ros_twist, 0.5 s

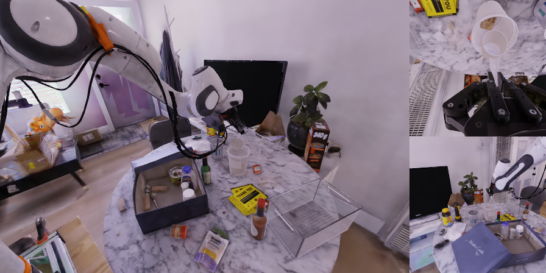R 792 -73 254, 48 -23 -84, 42 91 0, 13. Camera 171 -397 617, 65 58 -48, 63 -77 -8

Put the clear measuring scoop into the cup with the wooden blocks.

twist: {linear: {x: 0.011, y: 0.002, z: -0.110}, angular: {x: -0.01, y: -0.03, z: 0.00}}
gripper: {position: 0.000}
